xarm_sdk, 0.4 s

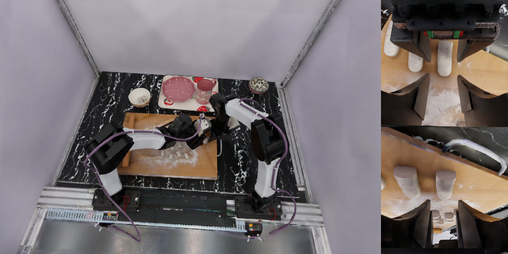R 304 -86 61, -7 13 -99, -91 -42 1, 45. L 284 -47 71, 35 -75 -56, -90 -43 0, 45. Camera -162 1 934, 51 0 -86, 4 -100 2
right.set_servo_cartesian([303.8, -86.4, 61.4, 179.6, 8.1, -65.0])
right.set_gripper_position(432)
left.set_servo_cartesian([284.5, -47.1, 70.6, -179.5, -55.6, -65.2])
left.set_gripper_position(436)

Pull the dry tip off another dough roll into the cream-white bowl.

right.set_servo_cartesian([303.5, -87.1, 52.9, 179.4, 8.4, -65.2])
right.set_gripper_position(438)
left.set_servo_cartesian([287.1, -54.6, 61.5, -180.1, -55.2, -65.2])
left.set_gripper_position(438)
